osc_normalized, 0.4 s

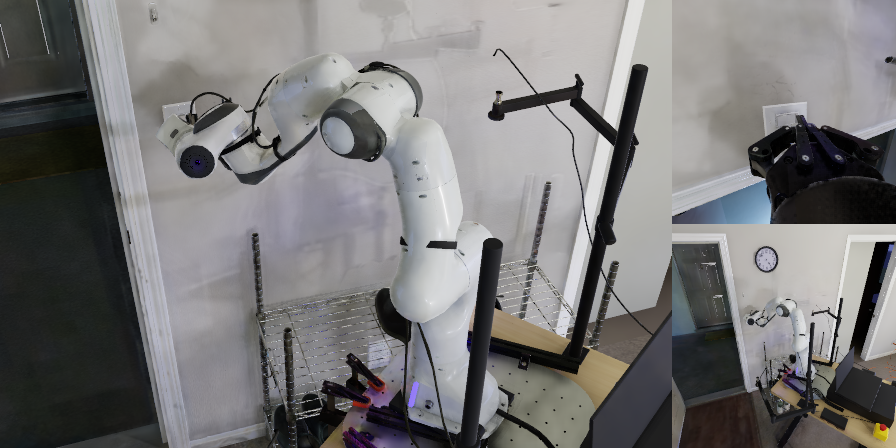R 747 -127 345, 67 -64 -37, -28 25 -93, 0. Camera -508 1083 1397, 45 -65 -61, -82 -57 0

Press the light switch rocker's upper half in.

[0.090, -0.003, -0.026, -0.043, -0.024, 0.041, 1.00]
